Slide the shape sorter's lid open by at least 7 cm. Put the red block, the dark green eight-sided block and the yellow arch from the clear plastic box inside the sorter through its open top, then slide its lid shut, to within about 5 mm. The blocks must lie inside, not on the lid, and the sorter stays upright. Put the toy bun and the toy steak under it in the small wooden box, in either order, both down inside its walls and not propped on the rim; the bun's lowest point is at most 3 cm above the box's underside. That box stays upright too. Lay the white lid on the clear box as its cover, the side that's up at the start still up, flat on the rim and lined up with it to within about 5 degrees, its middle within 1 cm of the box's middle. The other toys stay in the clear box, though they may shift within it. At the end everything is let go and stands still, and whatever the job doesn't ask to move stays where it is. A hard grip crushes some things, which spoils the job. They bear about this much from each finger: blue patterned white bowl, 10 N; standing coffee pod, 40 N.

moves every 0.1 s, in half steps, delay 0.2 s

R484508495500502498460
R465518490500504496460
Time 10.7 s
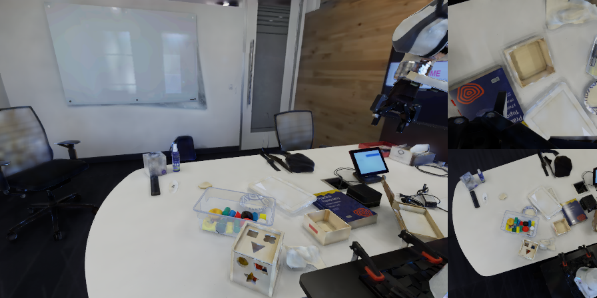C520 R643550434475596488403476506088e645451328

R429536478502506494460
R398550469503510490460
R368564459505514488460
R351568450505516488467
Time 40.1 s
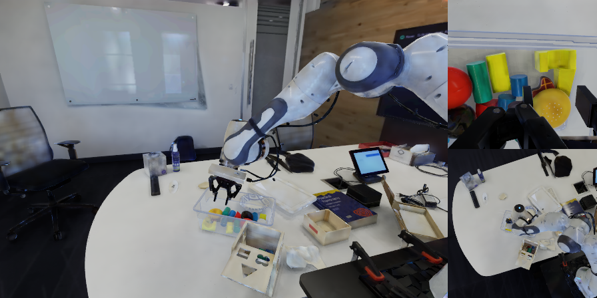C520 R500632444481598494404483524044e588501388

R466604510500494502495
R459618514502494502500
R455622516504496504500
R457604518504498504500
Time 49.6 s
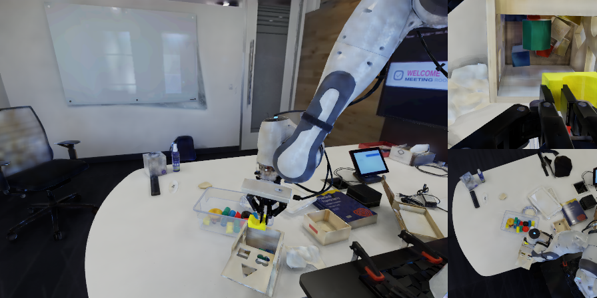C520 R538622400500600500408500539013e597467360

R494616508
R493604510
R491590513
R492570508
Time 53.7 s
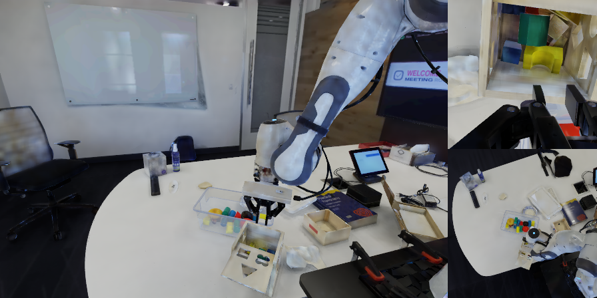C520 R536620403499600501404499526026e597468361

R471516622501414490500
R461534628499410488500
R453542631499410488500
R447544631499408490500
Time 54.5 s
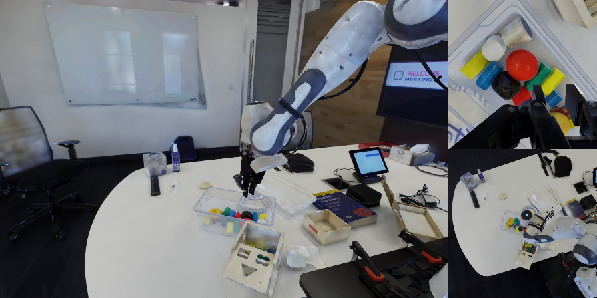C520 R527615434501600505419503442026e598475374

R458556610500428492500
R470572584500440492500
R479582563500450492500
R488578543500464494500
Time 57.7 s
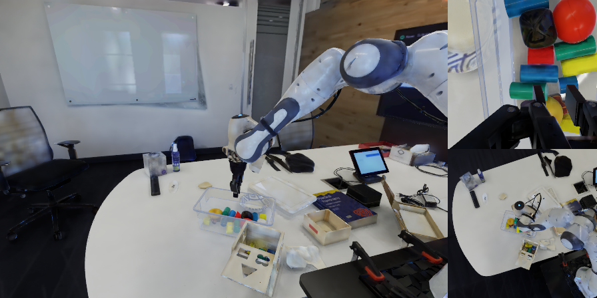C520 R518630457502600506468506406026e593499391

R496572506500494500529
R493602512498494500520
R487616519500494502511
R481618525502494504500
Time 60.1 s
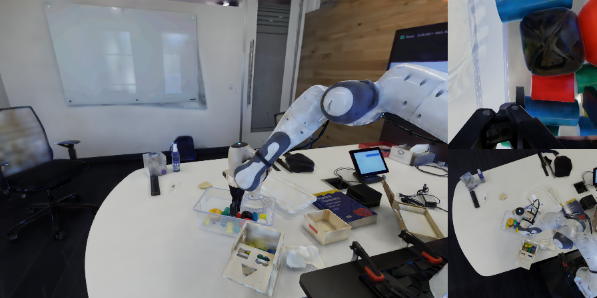C520 R519659458502600506471506404058e588521395

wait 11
R502498498498500500460
R502498498498500500460
R502498498498500500460
R506500498500500498460
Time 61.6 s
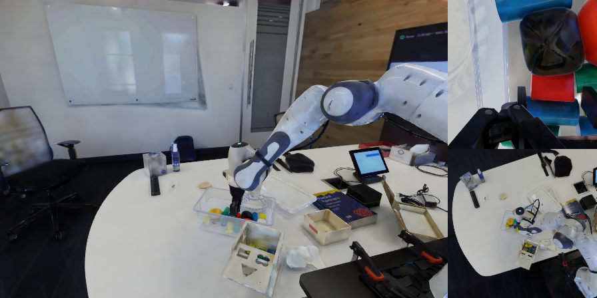C520 R519659458501600506471506405050e588521395

R506500498500500498462
R506500498500500498462
R510484491500500498462
R515466487
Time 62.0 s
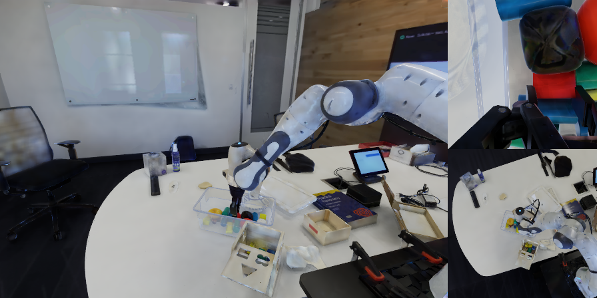C520 R519659458501600506471506404038e588520395

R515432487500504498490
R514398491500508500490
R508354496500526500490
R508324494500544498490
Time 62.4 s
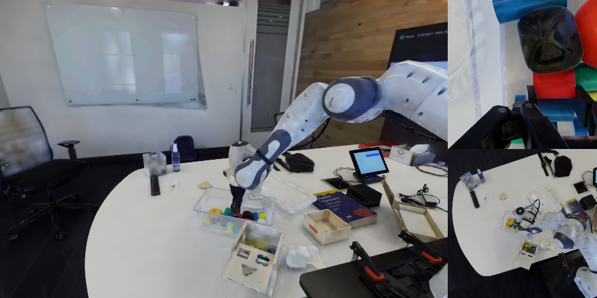C520 R520656457502600505471505404038e589517394

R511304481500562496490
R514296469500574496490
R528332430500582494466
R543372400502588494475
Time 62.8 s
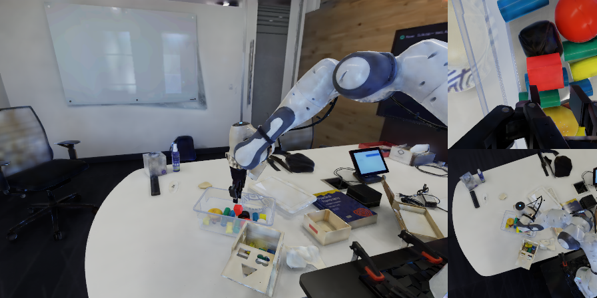C520 R519635458502600505452505413029e591502391

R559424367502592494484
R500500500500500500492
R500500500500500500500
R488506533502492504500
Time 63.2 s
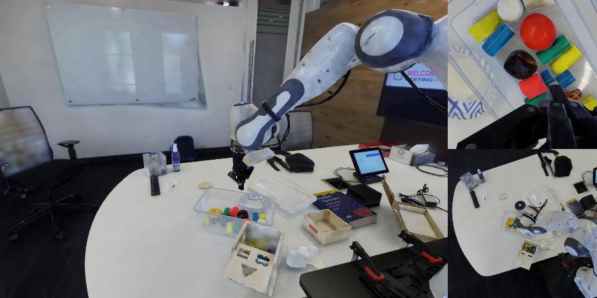C520 R523618447506600502422506438000e593486382

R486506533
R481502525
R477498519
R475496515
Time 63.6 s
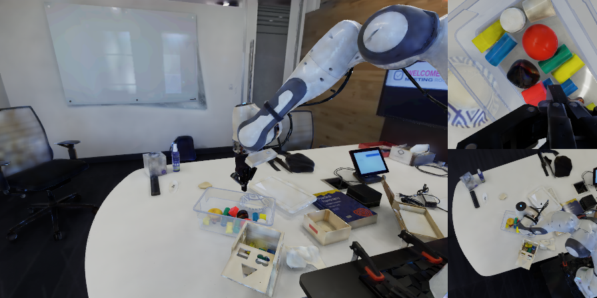C520 R525618447507600502423506437000e594485381

R475496515
R479498513
R482500507
R488502503
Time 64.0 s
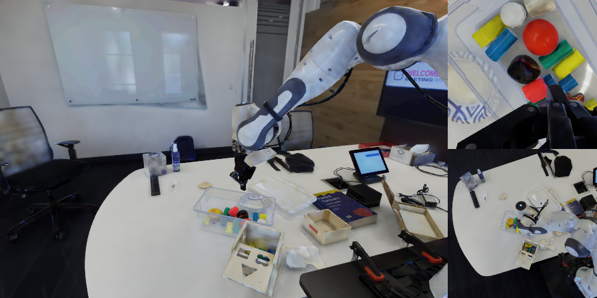C520 R524618448506600503423506437000e594485381

R494502498
hold
hold
hold
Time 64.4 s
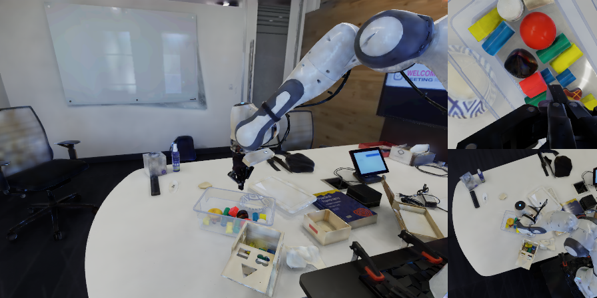C520 R522618449505600503423505436000e593486382

hold
R498502506500490498540
R493506512502480498540
R481518527504460498540
R472528540508444498540
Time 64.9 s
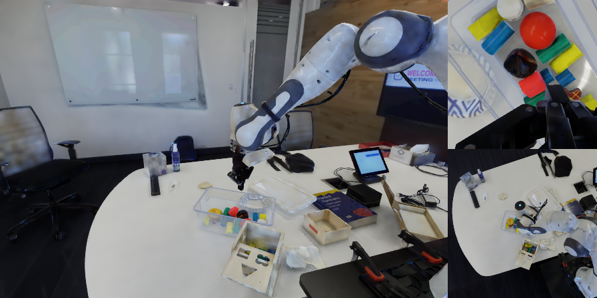C520 R522618449504600503424505435007e593487382

R467536548510436495533
R465540552510434497524
R469536550510440497515
R475532547508448498507
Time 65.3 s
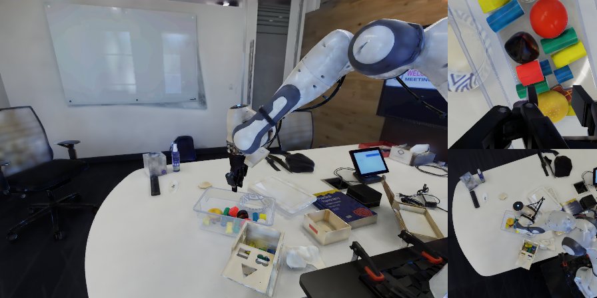C520 R518621453504600507445508417042e591491384

R482522539506462498500
R486514531504472500500
R491508523504482500500
R497504516504490500500
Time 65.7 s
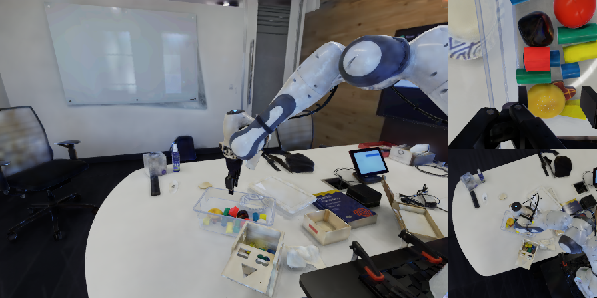C520 R514626458503599511467511406053e589497387

R499502512
R501500510
R503500510
R502502508
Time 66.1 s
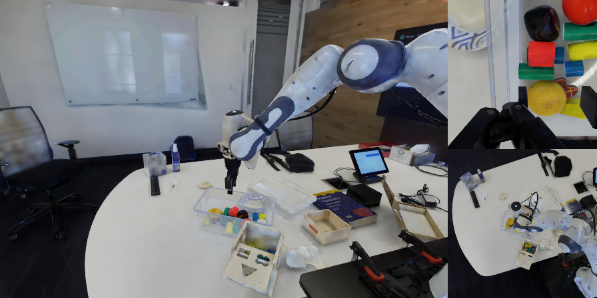C520 R513626459502599512471512405053e589498387

R502502506
R502502504
hold
hold
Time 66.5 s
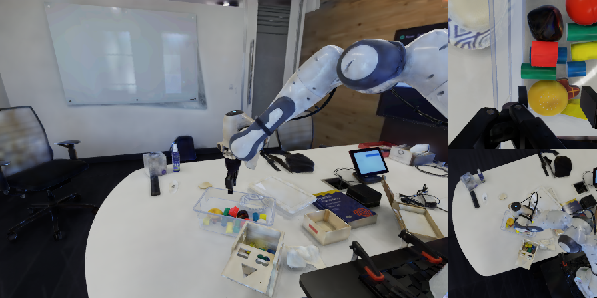C520 R513626460502599513473513405053e590499388

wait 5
R502518500
R504538500
R508574498502502498500
R512604499504504496500
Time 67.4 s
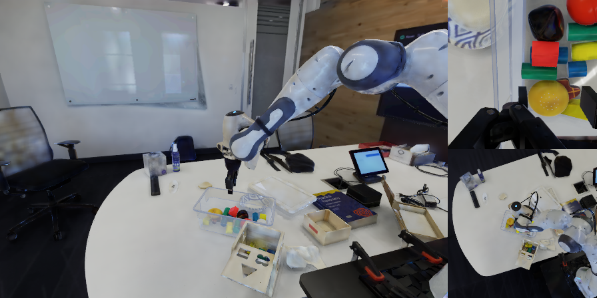C520 R513627460502599513473513405053e590500388

R510612505506504496500
R507610512506502496500
R501586516506502496500
R497564518506502498500
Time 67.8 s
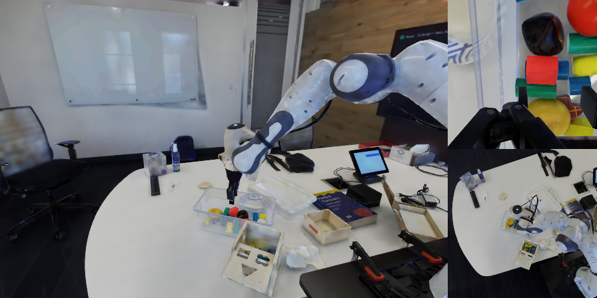C520 R515641459503599513472513405053e588507390

R495542520
R495532518
R497528516
R499528512
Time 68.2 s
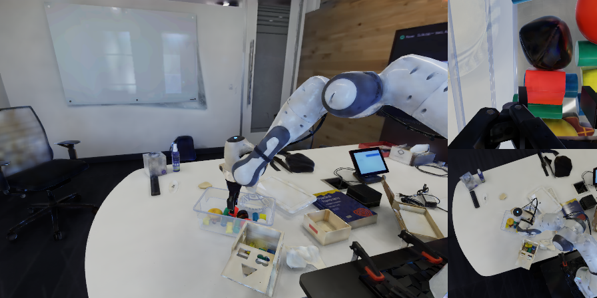C520 R516651460503599513471513405053e586515392

R502526508
R504524504
R504516504
R502508504
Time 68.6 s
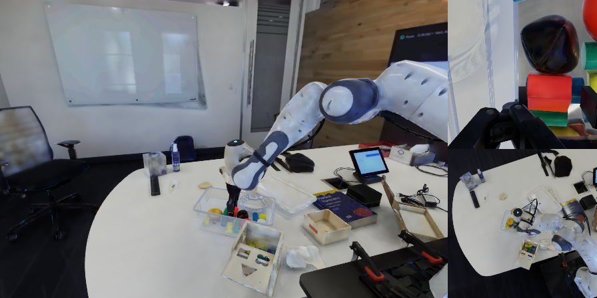C520 R516655461503599513471513405053e585519392

R502502506
R502498506
R500498504
hold
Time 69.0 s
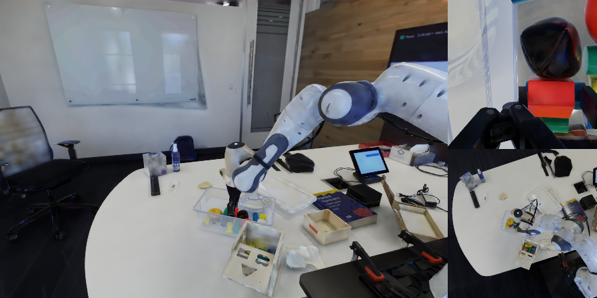C520 R516657461503599514471514405053e585520392

hold
hold
hold
hold
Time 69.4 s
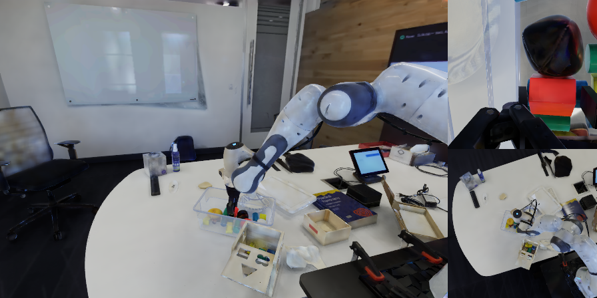C520 R516657461504599516472516405053e584520391

hold
hold
hold
R500500498498500500460
R500500498498500500460
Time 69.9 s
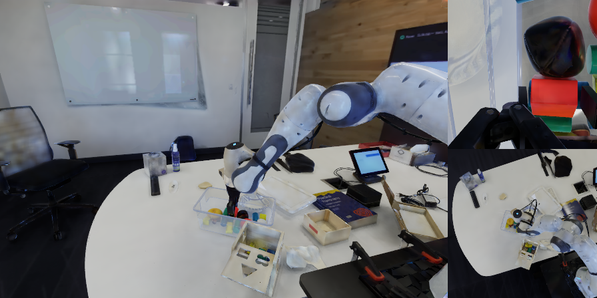C520 R516657461504599516471516406053e584520391

R500500498498500500460
R500500498498500500460
R502500498498500500460
R502500498498500500460
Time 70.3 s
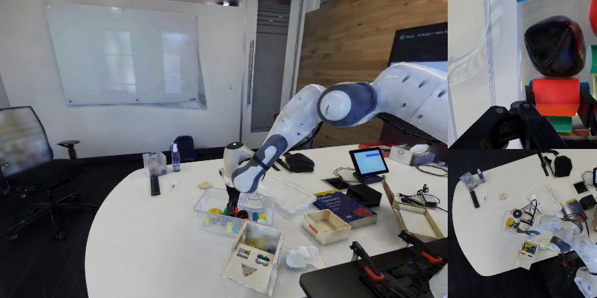C520 R516657461504599516471516406042e584520391

R508482492
R511466485
R513432485498502500490
R513400485498506500490
R513360483496526502490
R517332481494544502490
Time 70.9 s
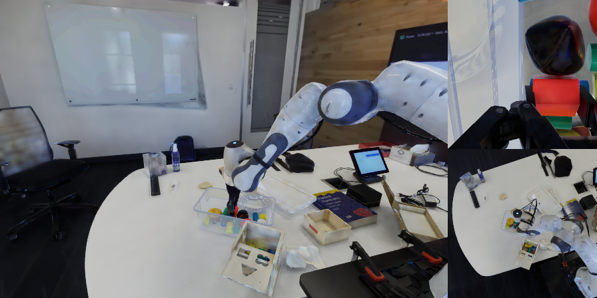C520 R516654462504599516471516406042e584517391

R524314467492562502490
R531308452492574502490
R545346411492582502490
R557388377492586502490
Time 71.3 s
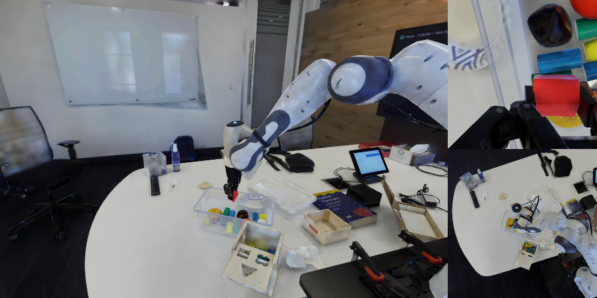C520 R514633463503599514450514414042e587504388

R572438344492590502490
R581468325492592502490
R582480321494592504490
R583480323496594506490
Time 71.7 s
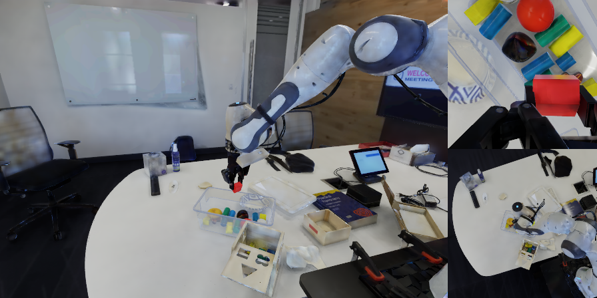C520 R518618449504600508418508443042e590487379

R581476325498594506490
R579472327498594508490
R573472340498586508490
R570472350500580508490
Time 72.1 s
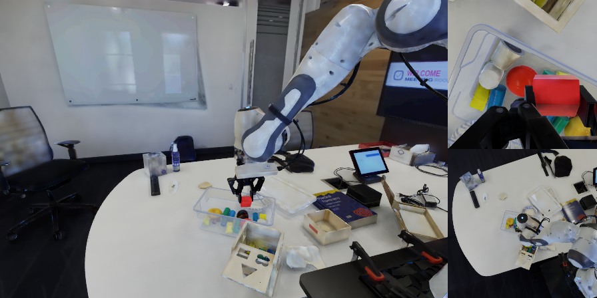C520 R526619424504600502401505488042e592476368

R562484382500566506490
R551498407500556506490
R537508444500538506490
R524514471502526504490
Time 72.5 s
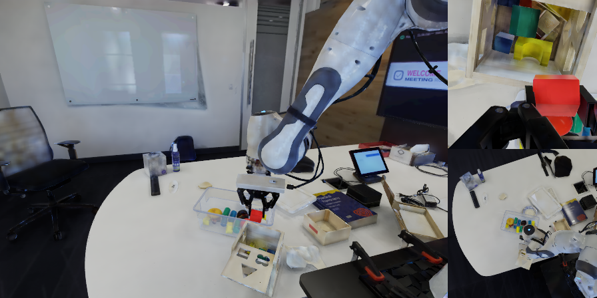C520 R533618404502600499404502526042e595468358

R515506487502516502490
R508498496502508502490
R504496496
R502496496
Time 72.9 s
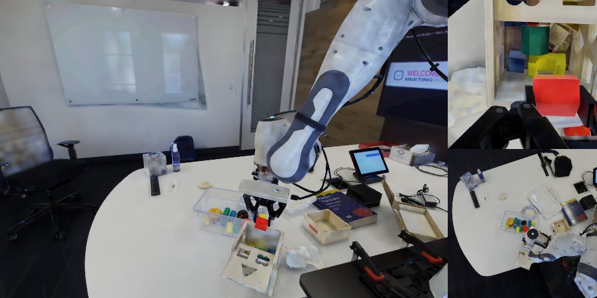C520 R536621399501600499408501539042e596467356

R502496496
R504496496
R504496496
R504494496
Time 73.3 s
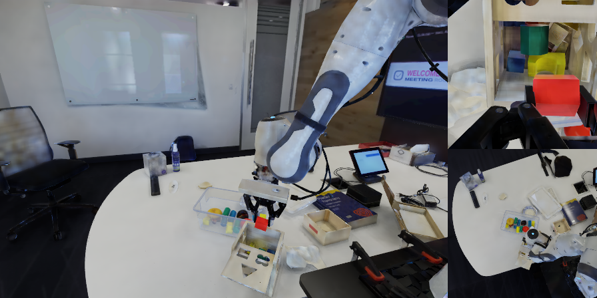C520 R536621399500600499408501539041e596467356

R502494496
R502492498
R502492498
R502492500
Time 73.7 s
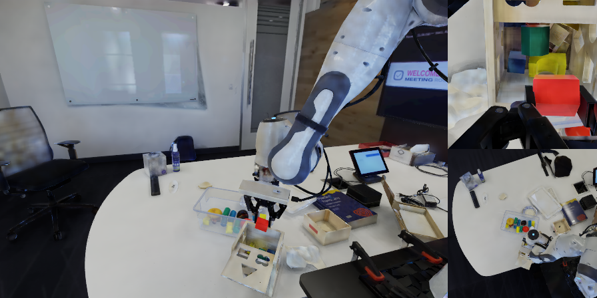C520 R536621398500600500408500540041e596467356

R502496500
R500498500
hold
hold
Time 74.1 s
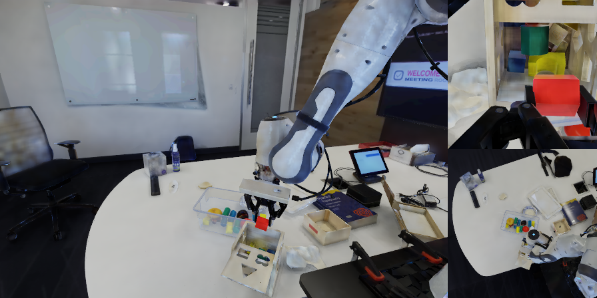C520 R537620398500600500408500540041e596466355

hold
R500518502
R498534506
R498564508
R495592510
R493606510
R489608511
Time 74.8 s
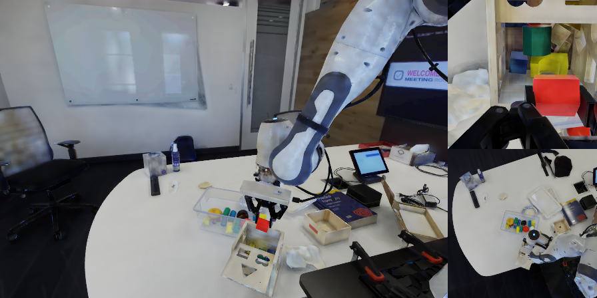C520 R537623398500600500409500541041e595468356

R485598511
R483588511
R484570509
R488556507
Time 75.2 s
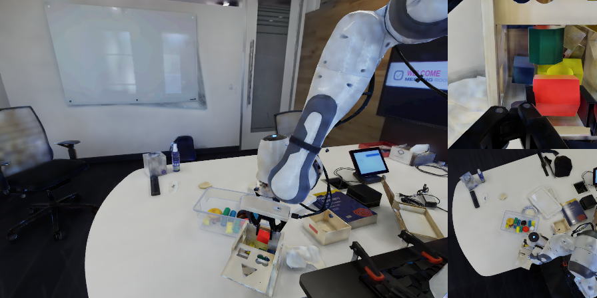C520 R539635398501600501409501541041e588474360

R488540507
R488528507
R486522507
R486518507
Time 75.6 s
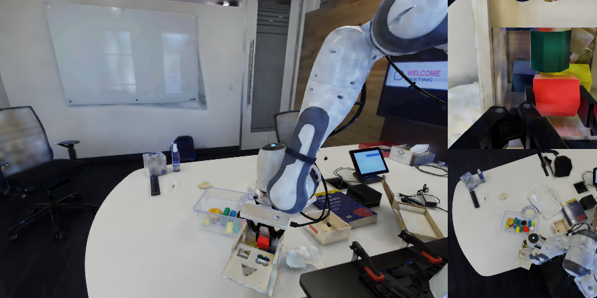C520 R539641398501600501409501541041e584479362

R486518505
R488520505
R490518505
R494516504
